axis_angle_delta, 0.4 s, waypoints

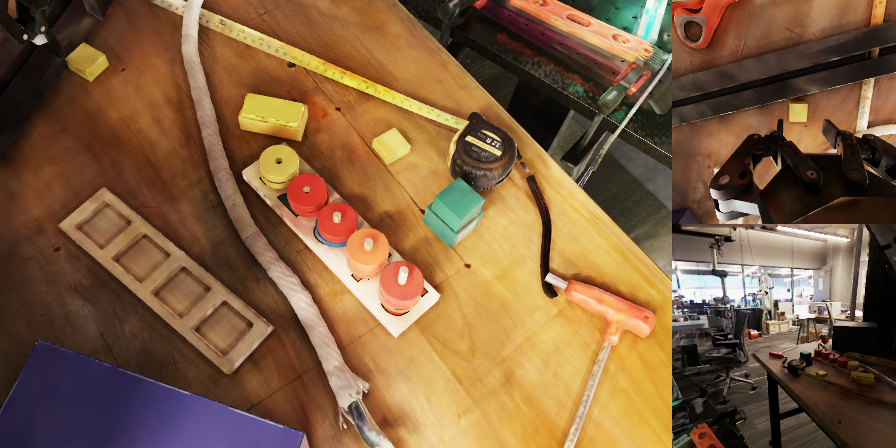R 608 -292 60, 0 -1 -100, -99 -14 0, 52. Camera 780 204 537, -34 -30 -89, -67 75 1

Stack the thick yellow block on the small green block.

position: 0.0 -0.1 -4.5; rotation: 0.77 -0.62 -0.18 0.5; gripper: 5.2
